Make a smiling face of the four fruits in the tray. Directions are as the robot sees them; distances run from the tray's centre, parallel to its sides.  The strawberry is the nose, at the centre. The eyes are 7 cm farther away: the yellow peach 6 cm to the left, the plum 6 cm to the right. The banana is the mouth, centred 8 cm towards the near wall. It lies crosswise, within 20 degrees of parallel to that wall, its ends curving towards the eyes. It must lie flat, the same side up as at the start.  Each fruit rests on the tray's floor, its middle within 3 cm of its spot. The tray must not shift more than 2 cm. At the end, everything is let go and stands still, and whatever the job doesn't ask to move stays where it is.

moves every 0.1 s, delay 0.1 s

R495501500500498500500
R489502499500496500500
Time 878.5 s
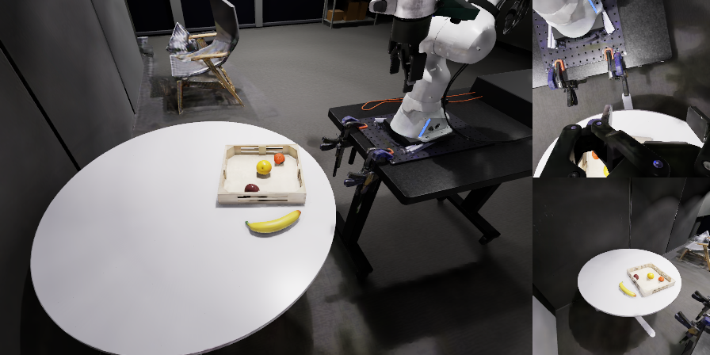C543 R584575419521597512505511401084e665484479

R474508498499489501500
R460514498499484502500
R443523497499477502500
R431531496499473501500
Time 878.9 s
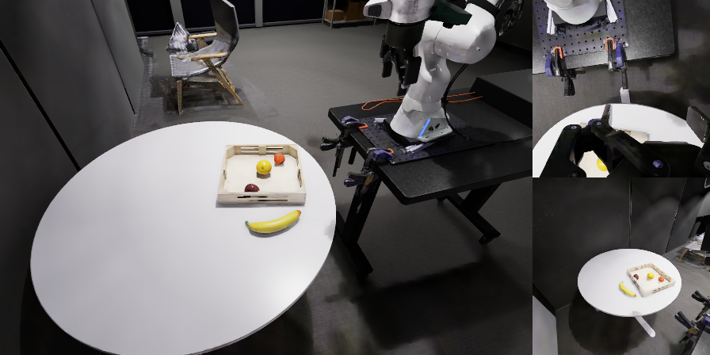C543 R579578418517598513515511402084e661483477

R423540495498470500500
R419545494497469500500
R417548494497468500500
R417549493497467500500
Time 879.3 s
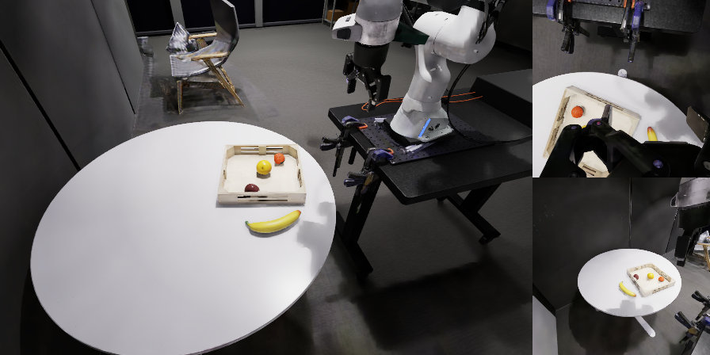C543 R558589417510598515542509410084e644480472

R417548492496467500500
R417548491495467501500
R416548492495467501500
R416549493495467500500
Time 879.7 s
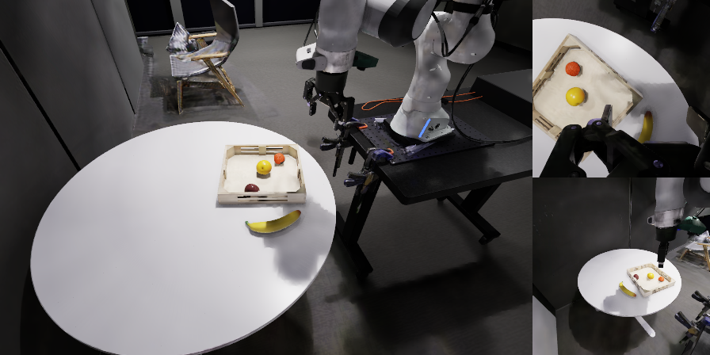C543 R539602416504599513566507425084e625481466

R416549493495467500500
R415550492495467500500
R415550492495467500500
R416551492495468499500
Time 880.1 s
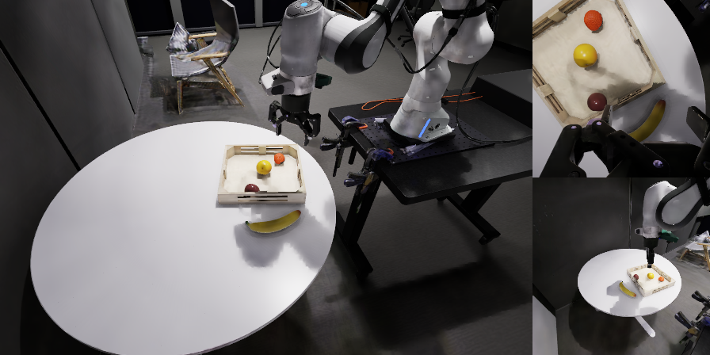C543 R514619414500600507588503453084e601490462

R423548492496471499500
R429546492496474500500
R443539492496480500500
R454532492497484500500
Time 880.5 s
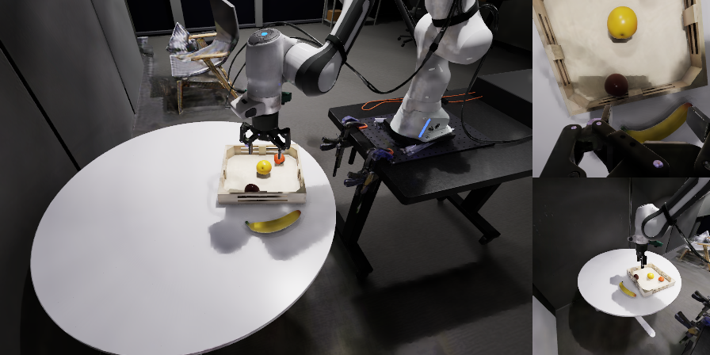C543 R495633413500600503598500479084e583503460

R468520493497489500500
R478511495498493501500
R486504497499495501500
R490499498500496501500
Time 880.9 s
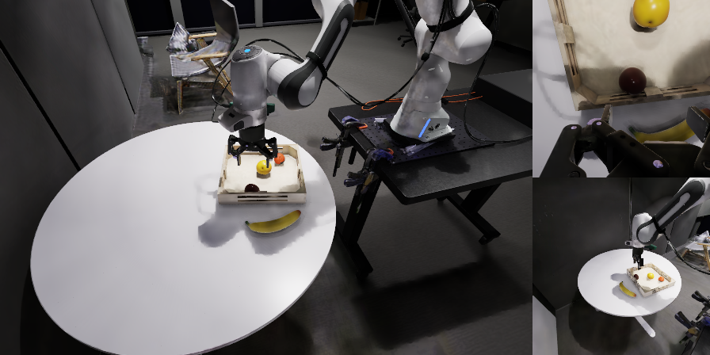C543 R487640412501600500599499488084e576512460

R492497499500497501500
R493497500
R494498501
R495499501
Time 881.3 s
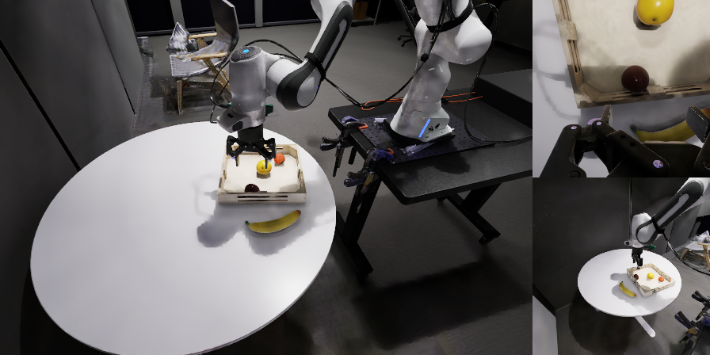C543 R486640411500600500599500489084e575512460

R496499501
R497500501
hold
hold
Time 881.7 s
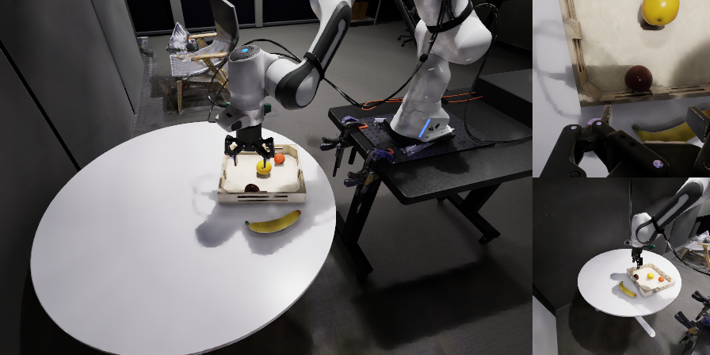C543 R485640412500600500600500491084e575513460

hold
R502499500
R502499500
hold
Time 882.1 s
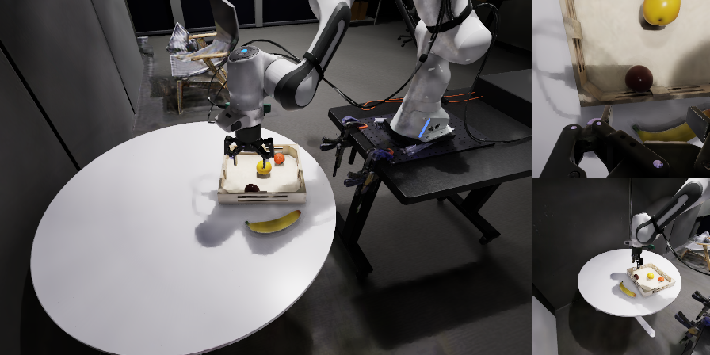C543 R485640411500600500600500491084e574513460

hold
hold
R500508502500495500500
R500517504500490500500
R500537504500489500500
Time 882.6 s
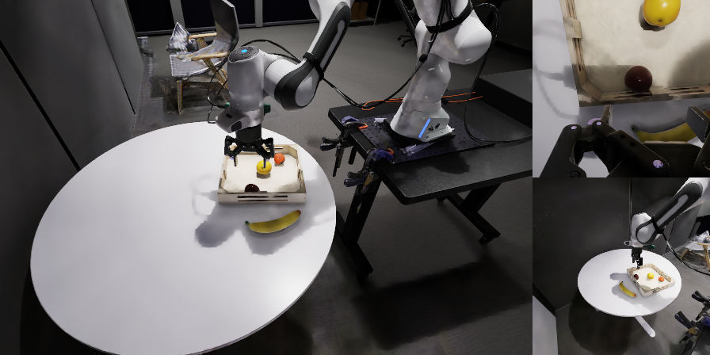C543 R485641412500600501600500494084e574514460

R499553503499490500500
R496564500498493501500
R494569498498496502500
R492561497498498502500
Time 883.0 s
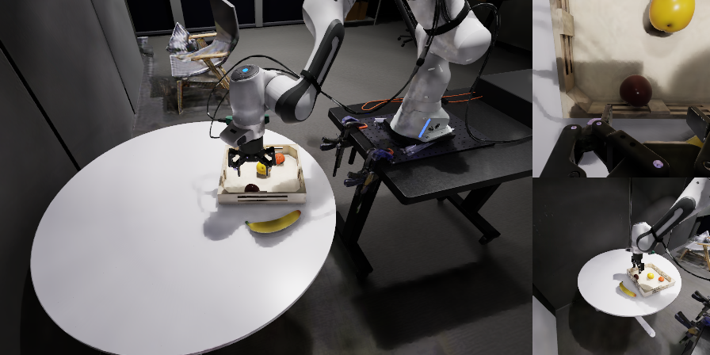C543 R487654414502600501600498503084e570520460

R491553497499499503500
R490536497499500503500
R490524496499500503500
R490512496500500504500
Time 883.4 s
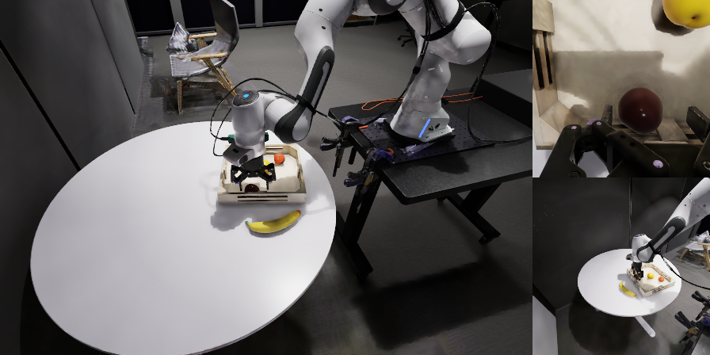C543 R487670414504600500600496503084e565530460

R491505496500499504500
R492502497500499504500
R494501498500499503500
R495503498500500503460
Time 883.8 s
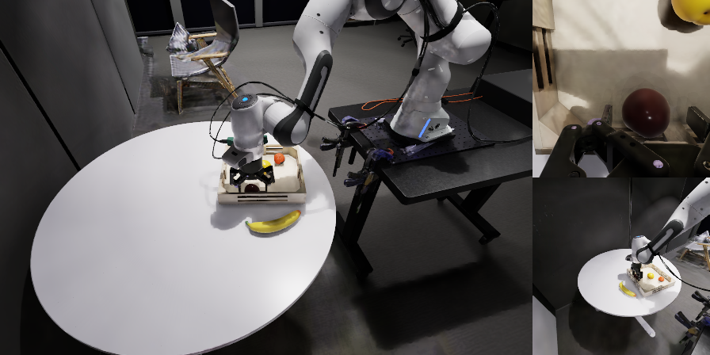C543 R486671413503600500600497504084e564532459

R495504499500500503460
R497504499500500503460
R498503499500500502460
R499502499500500501460
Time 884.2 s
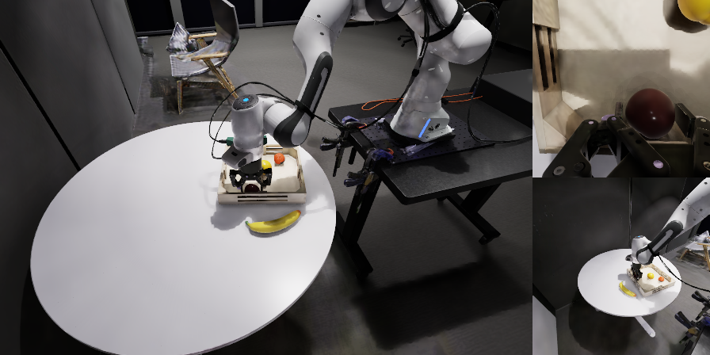C543 R485672413501600500600499504057e564532459

R500501499500500501460
R500495500500500501460
R500489500500500501460
R501481500
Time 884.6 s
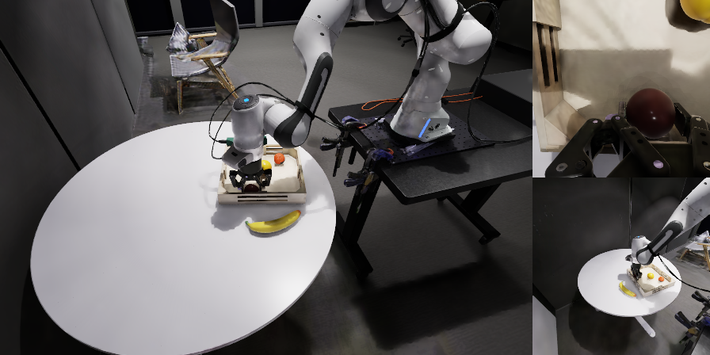C543 R484672413500600500600500504054e564532458

R501474501
R502475501
R505480501
R509486502
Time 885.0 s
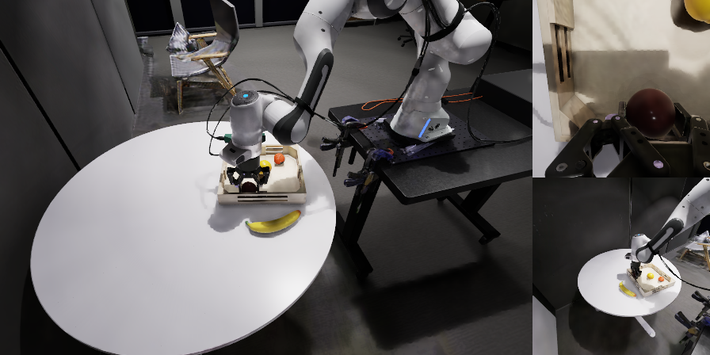C543 R482668412498600499600502504054e565531458

R512490502501501497490
R513492503501501497490
R513492503501501497490
R511492502
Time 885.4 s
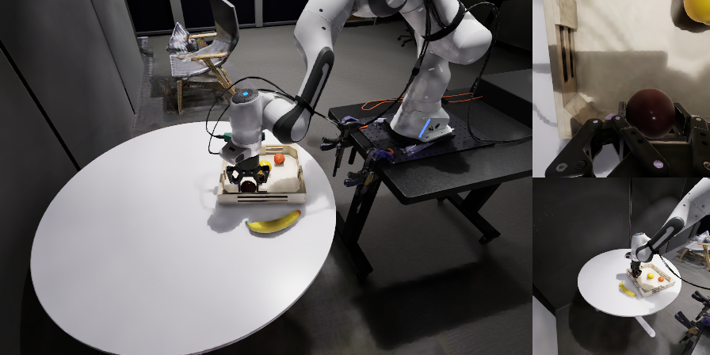C543 R482667412498600500600502505054e565530459

R508493501
R505495500
R503498499
hold
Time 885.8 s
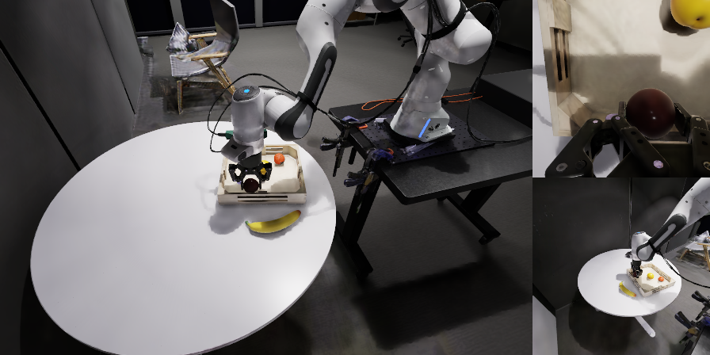C543 R485665413500600501600500505054e566527459

R500502499
R499502499
R498502499
R498501499
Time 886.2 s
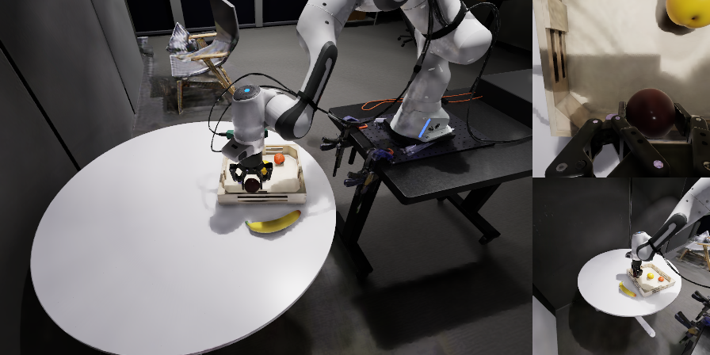C543 R485665413500600501600500504054e566527459

R498501499
R498501499
R498501499
R498501500
R496494508
R494486517
R489475539
R486466558
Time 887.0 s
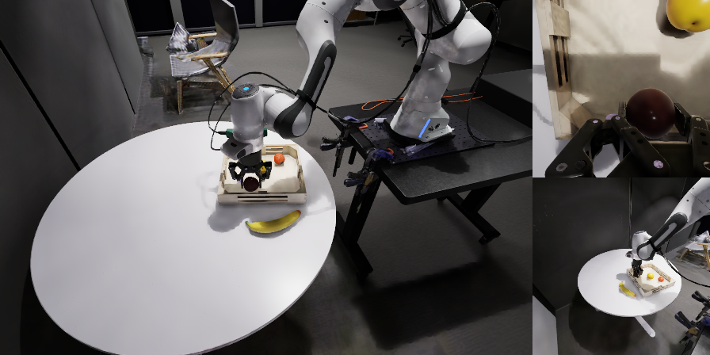C543 R484664414500600500600500503054e566527460

R486470575
R488477584500497499490
R492490577499496499490
R495500566499496499490
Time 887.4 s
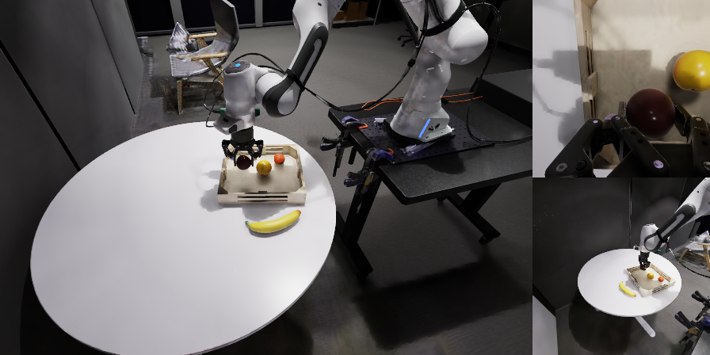C543 R477656437499600501600501500054e567522470

R498519544499496499490
R499533527499496499490
R499542510499496500490
R496546501499496501490
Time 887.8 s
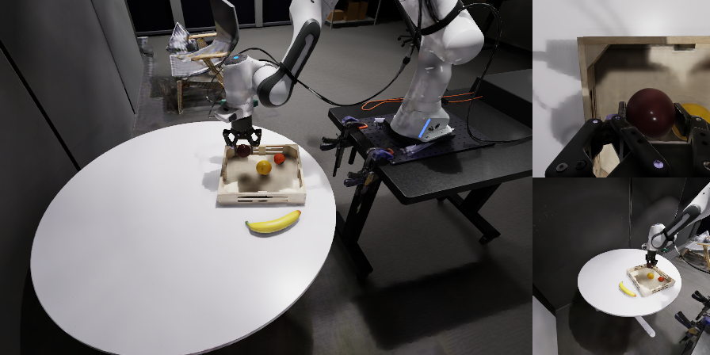C543 R476660453502600500600498500054e566523478

R492538498500496502490
R489528500501496503490
R488517501501496503490
R487509502502496503490
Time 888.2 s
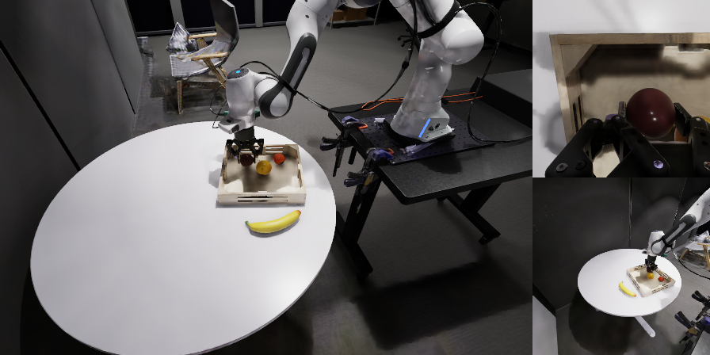C543 R478670453503600498600497500054e564529478

R488505502502495503490
R489504502502495503490
R491505502502495503490
R492506502502496503490
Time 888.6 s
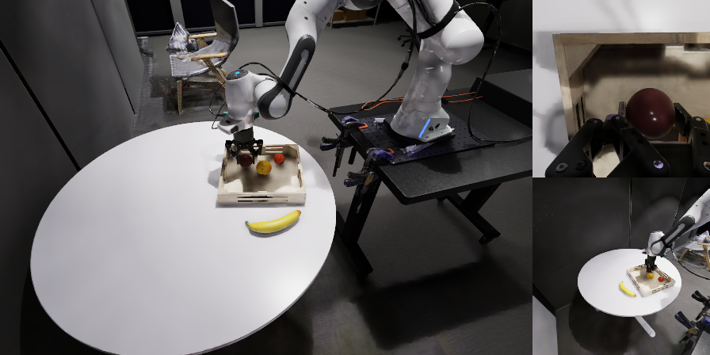C543 R477670453502600498600498500054e563530478

R493506502502496502518
R494506501502497502518
R496504501501498501518
R498502501500499501511
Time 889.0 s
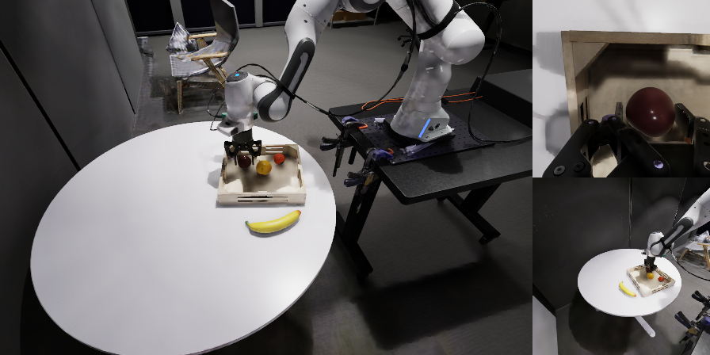C543 R476672453501600500600499504064e563531477

R499500502
R499499502
R500499502
hold
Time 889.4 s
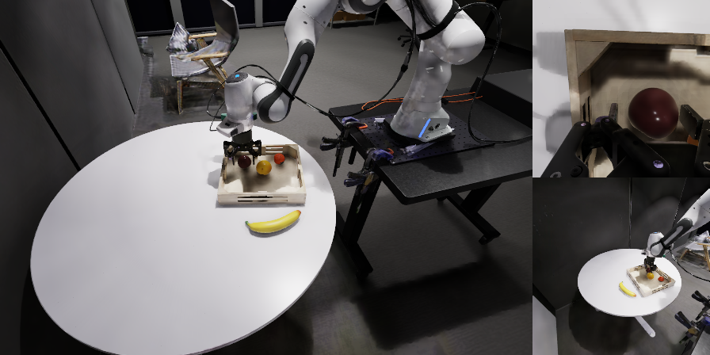C543 R475672453500600500600500504071e562532477

hold
hold
hold
hold
hold
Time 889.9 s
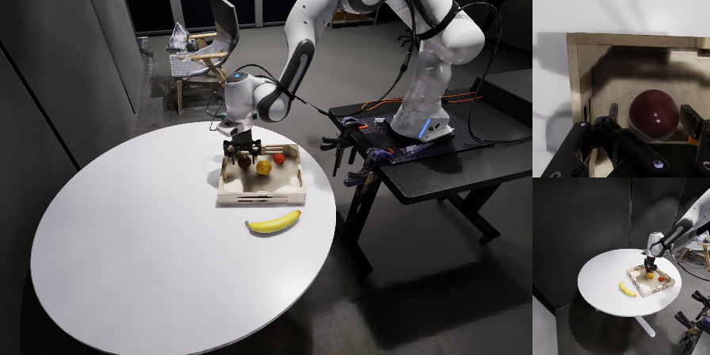C543 R475672454500600500600500504071e562532477

R502500498
R502500498
R502500498
R502500499
hold
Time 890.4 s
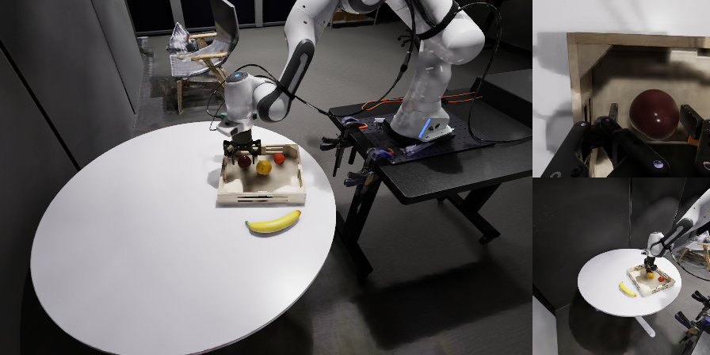C543 R475672453500600500600500504071e562531477

R505490500
R507480501
R511460499
R515441498
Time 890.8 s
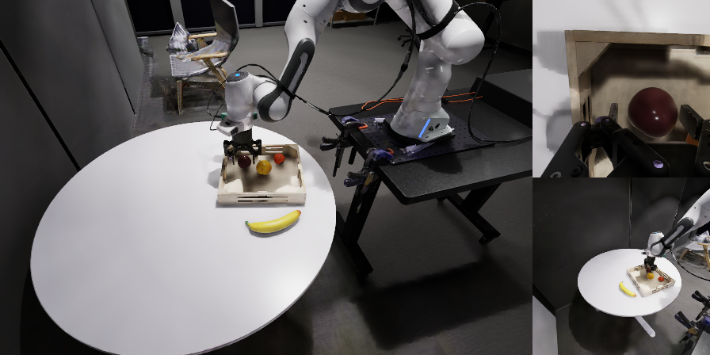C543 R475671453500600499600500504071e563530478

R530438491
R546443484
R558461480502502497500
R562476479502503497500
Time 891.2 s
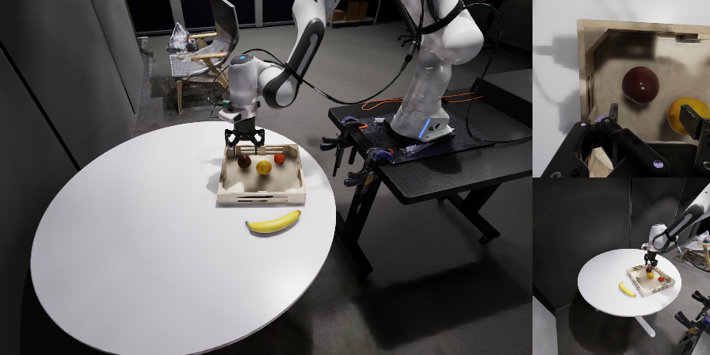C543 R479656449498600498600502506071e569519478

R550486485502503498512
R537491491502503499512
R522492497502503500510
R511492501502503500500
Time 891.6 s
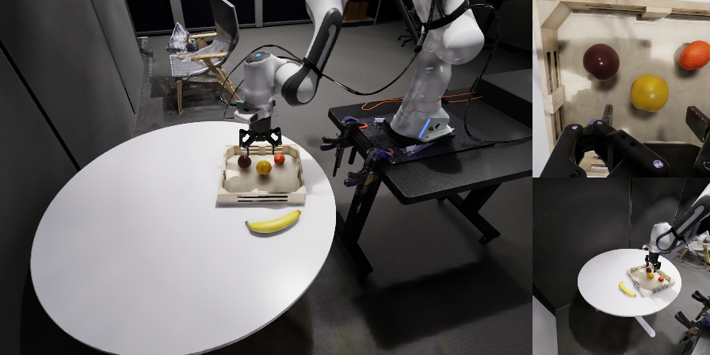C543 R493654443501600498600499507083e574511476

R505492502502503500500
R502493502502503501500
R502493502502503501500
R502493502502503501500
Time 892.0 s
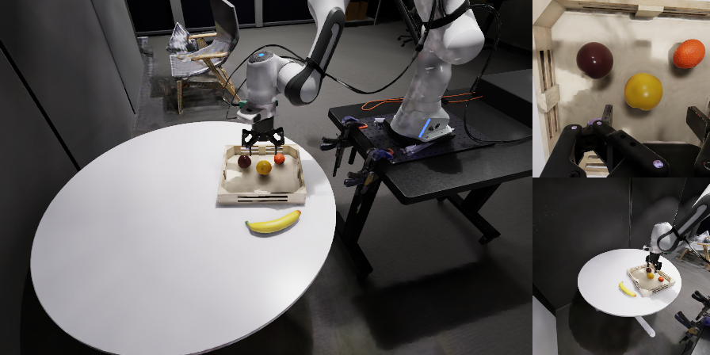C543 R495653443501600499600499506083e575509476

R501494502502503501500
R501495502
R501497501
hold
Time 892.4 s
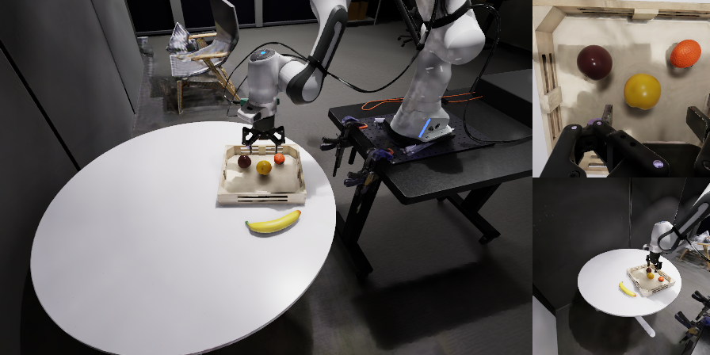C543 R495652443500600500600500504083e576508475

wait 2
R499502500
R499502499
R499502499
R499502499
R499502499
R499502499
R499510498
R499519497
R499536497
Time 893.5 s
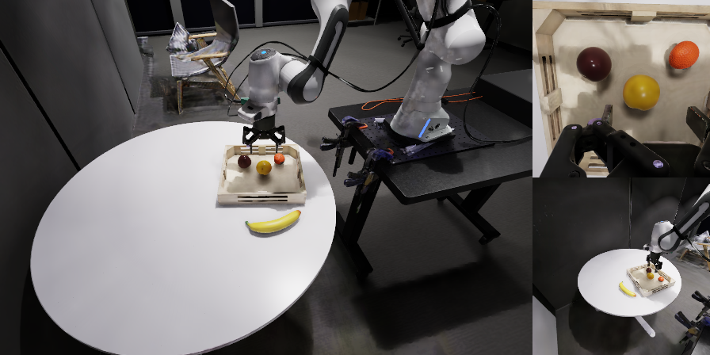C543 R495651444500600501600500504083e577508474

R498550497499500499500
R497553498
R493550498
R491538499
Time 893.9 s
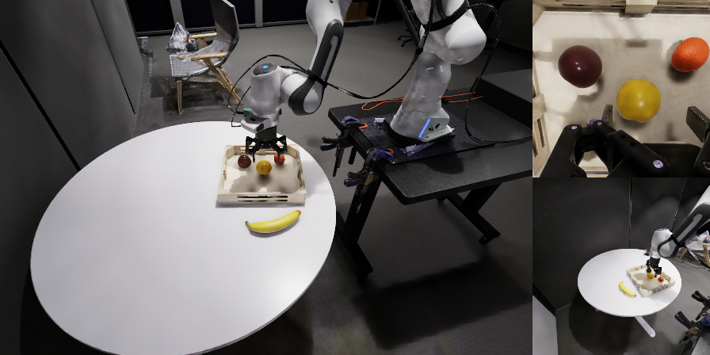C543 R497663443501600499600499503083e572514473

R489526499
R489514499
R490507499
R491503499
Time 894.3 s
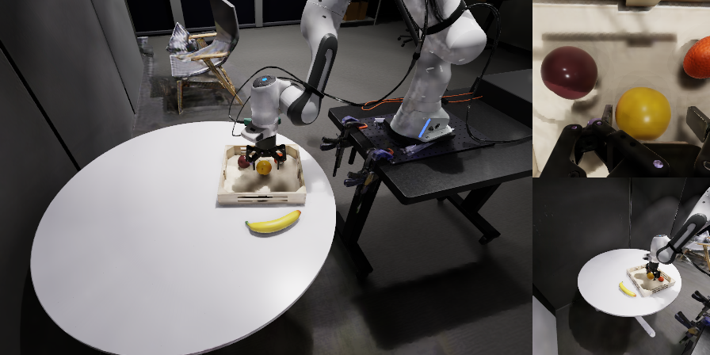C543 R497671443501600498600499503083e568520473

R492503500
R493504500502499501460
R494505501502499501460
R495505500501499500460
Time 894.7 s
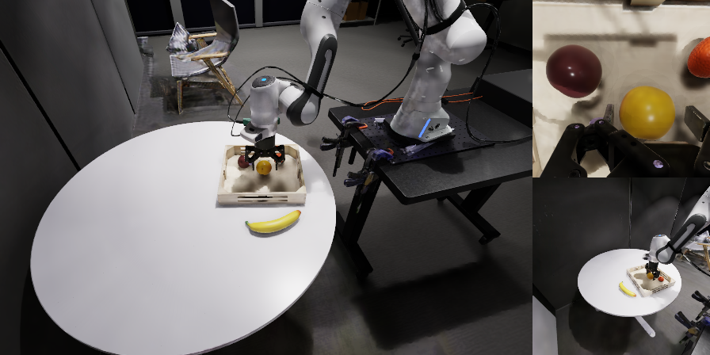C543 R496671443501600498600499503080e568520473

R497504500501499500460
R498503500501500500460
R499503501501500500460
R499497501500500499460
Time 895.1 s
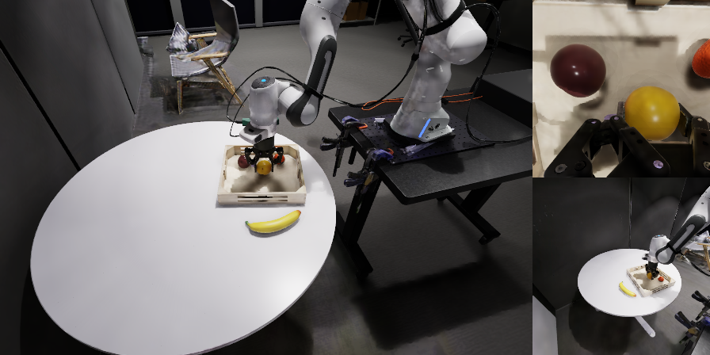C543 R495671443500600499600500504056e568521472

R499491501500500499460
R500483501
R501476501
R503477501
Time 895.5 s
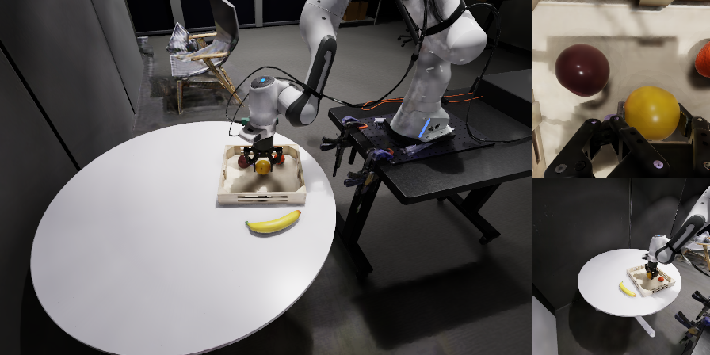C543 R494671443499600500600501504056e568520472

R505479501
R507483501
R508486501
R508489501
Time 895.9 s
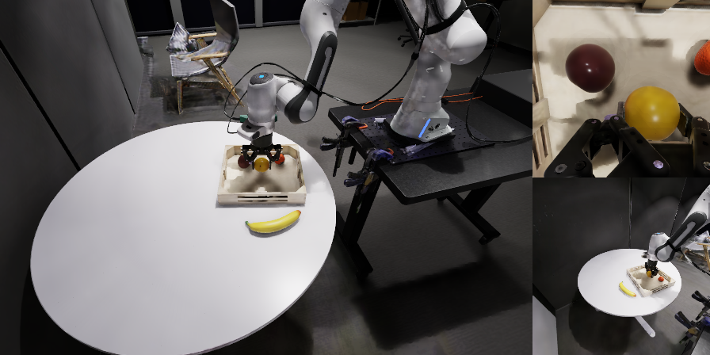C543 R493667442499600500600501504056e569519472

R508492501
R506496501
R504499500
R502501499
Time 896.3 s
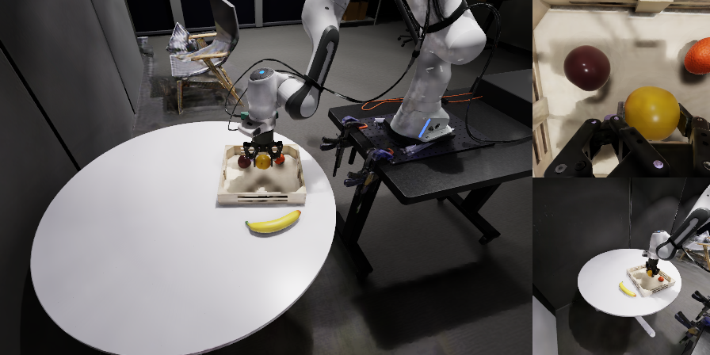C543 R495665443500600500600500503056e570517474

hold
hold
R498501499
R498501499
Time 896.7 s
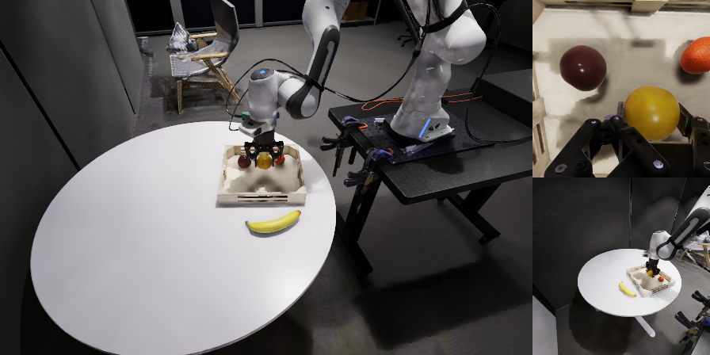C543 R495665443501600500600499503056e570516474

R498501500
R498501500
R498501500
R498501500
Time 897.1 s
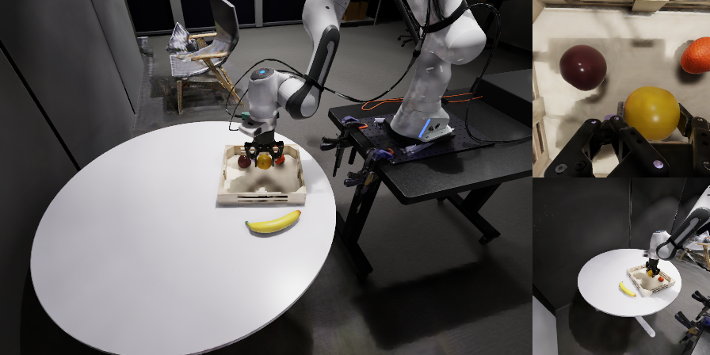C543 R495665443501600500600499504056e570516474

R498501500
R492497493
R486494487
R470494471
R459497458
R453502451
R452508450
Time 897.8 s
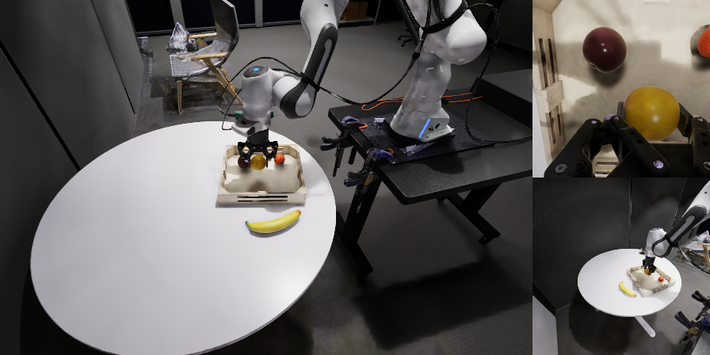C543 R490661438500600499600500504056e570517472

R460515461
R468520473
R479530486501503499490
R486537494501503499490
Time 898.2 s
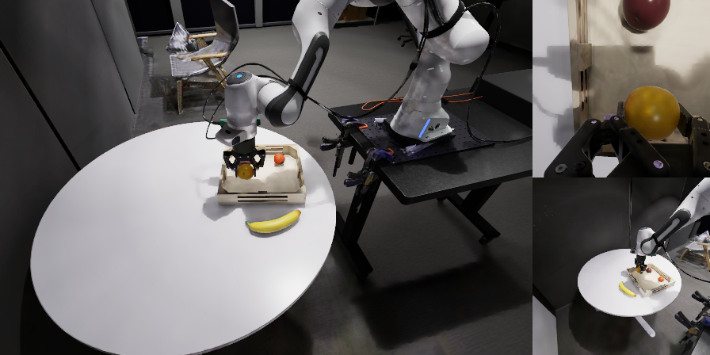C543 R478661424500600498600500507056e565526466

R491534499502503499490
R493528500502503500490
R492519500502503501490
R492512500503502501490
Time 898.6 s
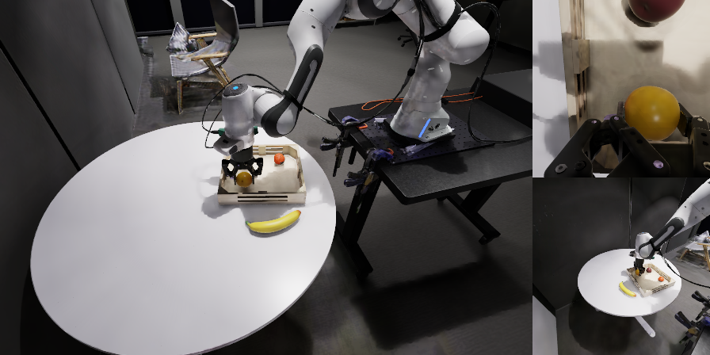C543 R478669423502600498600499506056e563533465

R492508500503502502490
R493507501503502502490
R494507502503502501490
R495508502503502501490
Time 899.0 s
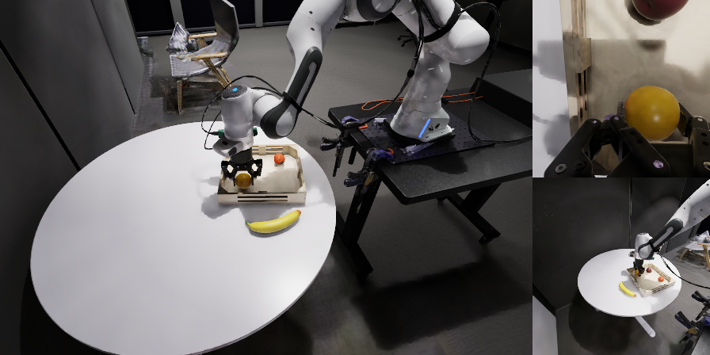C543 R477670423501600498600499506056e562534464

R496508502502502501518
R497507501502501501518
R498504501502501501518
R498502501501500501511
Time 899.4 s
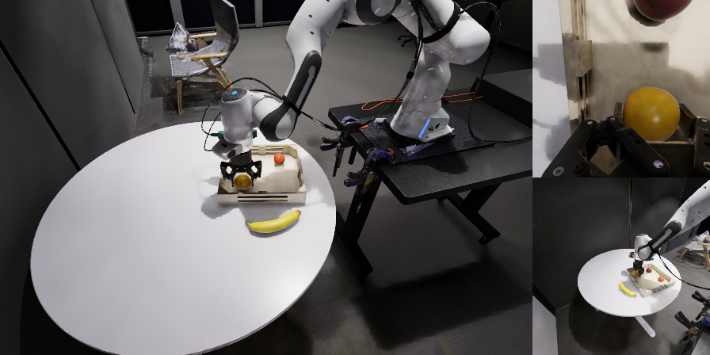C543 R476672423501600499600499504067e562536463

R498500502
R499499502
R499499502
hold
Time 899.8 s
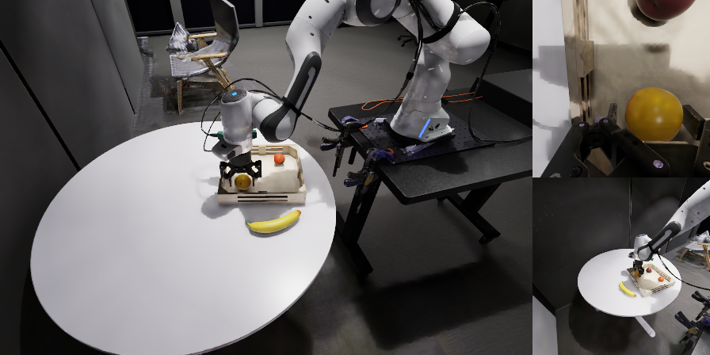C543 R476672423500600500600500504073e562536463

hold
R504490501
R507480502
R511460506
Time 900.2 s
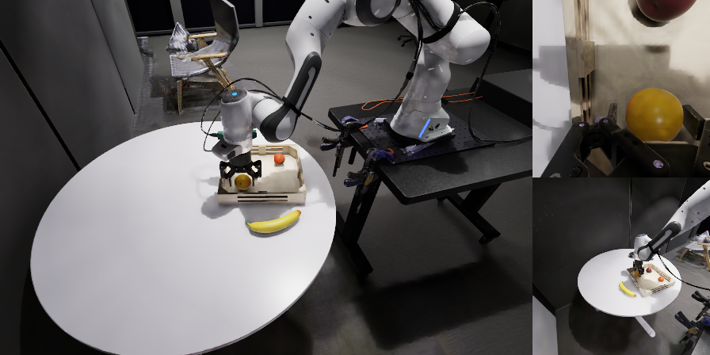C543 R475672423500600500600500504073e562535463

R516442510
R530440523
R544445535
R562462551500500496500
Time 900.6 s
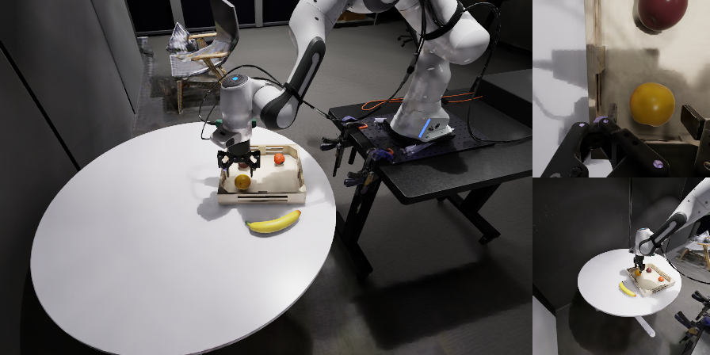C543 R475660425497600500600503504073e565527466

R574477560500499496500
R580487563499498498500
R582491563498497499500
R575490555498497499500
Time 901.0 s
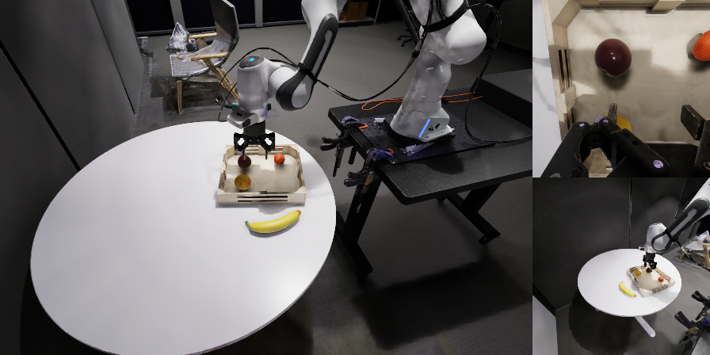C543 R490655443500600501600500501073e573513473

R567488547499497500500
R551487531499497500500
R538487519499496501500
R525488509499496501500
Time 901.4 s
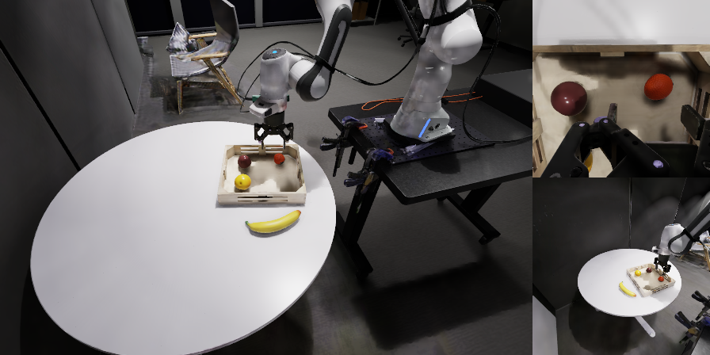C543 R505655457501600500600499500073e579505480

R517490503499496501500
R512491501499496501500
R509492501499497501500
R508492501499497501500
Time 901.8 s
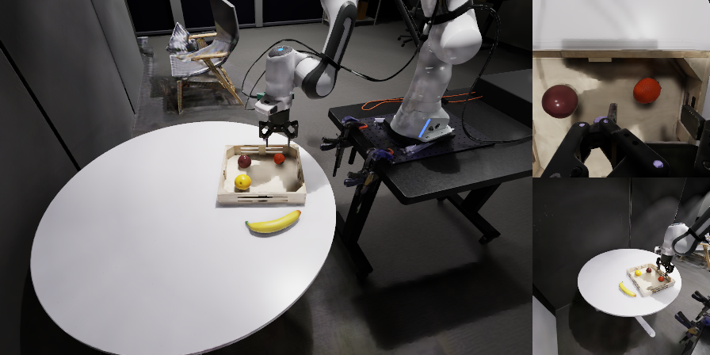C543 R508654458501600500600499501073e582502480

R508492501499497500500
R508493501
R506494501
R503497500
